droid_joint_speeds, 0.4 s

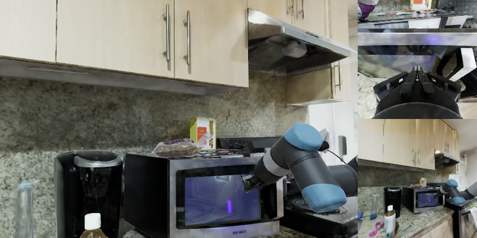R joints -222 -86 128 -187 -92 2, 516 -291 195, 59 -57 -58, -70 -72 -1, 1. Camera 332 536 373, 47 -88 6, -88 -47 -1

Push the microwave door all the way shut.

[-0.07, 0.10, -0.12, 0.02, 0.14, -0.10, 1.00]
